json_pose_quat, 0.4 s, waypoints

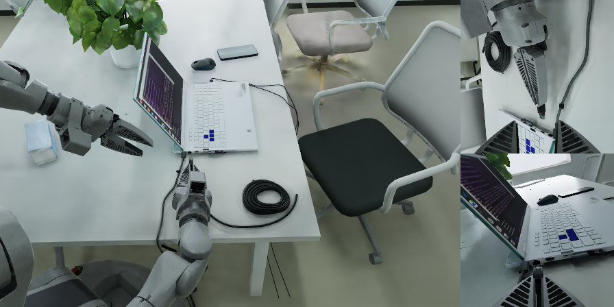R 506 -31 43, 68 68 -27, 65 -73 -21, 6. L 413 44 166, 55 -45 -70, -47 53 -71, 39. Camera 23 -557 869, 53 42 -73, 62 -79 0
{"right": {"position": [0.506, -0.031, 0.043], "rotation": [0.290, -0.767, -0.222, -0.528], "gripper": 0.006}, "left": {"position": [0.413, 0.044, 0.166], "rotation": [0.183, -0.346, 0.855, -0.340], "gripper": 0.039}}

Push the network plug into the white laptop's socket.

{"right": {"position": [0.515, -0.013, 0.030], "rotation": [0.238, -0.754, -0.264, -0.552], "gripper": 0.000}, "left": {"position": [0.413, 0.043, 0.167], "rotation": [0.182, -0.346, 0.855, -0.340], "gripper": 0.040}}
